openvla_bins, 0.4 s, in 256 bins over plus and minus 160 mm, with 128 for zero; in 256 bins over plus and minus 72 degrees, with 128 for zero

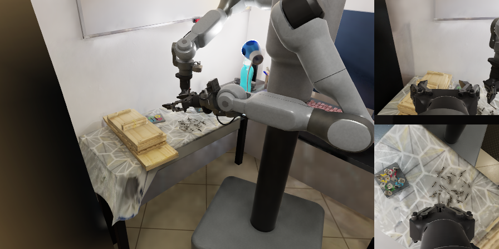R -10 -66 1345, -1 86 50, -20 49 -85, 1. L -65 -92 1081, -76 -5 65, 60 -43 67, 89. Camera 682, 0 -86 -51

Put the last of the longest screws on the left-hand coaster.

95 123 132 124 152 146 0 128 128 128 128 128 128 255
